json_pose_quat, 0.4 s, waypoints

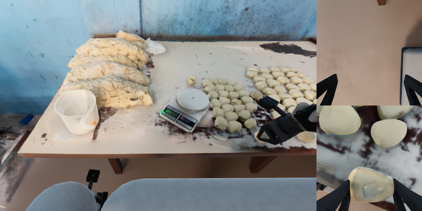R 374 -328 40, 29 13 -95, 43 -90 1, 53. L 238 339 -227, 32 22 -92, -2 -97 -24, 89. Base. Camera 62 60 515, 70 -1 -72, -1 -100 0
{"right": {"position": [0.374, -0.328, 0.040], "rotation": [0.033, -0.962, -0.221, -0.158], "gripper": 0.053}, "left": {"position": [0.238, 0.339, -0.227], "rotation": [0.117, -0.979, 0.027, -0.162], "gripper": 0.089}, "base": [0.000, 0.000, 0.000]}

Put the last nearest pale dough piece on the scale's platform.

{"right": {"position": [0.407, -0.295, 0.082], "rotation": [0.031, -0.961, -0.229, -0.154], "gripper": 0.051}, "base": [0.000, 0.000, -0.006]}
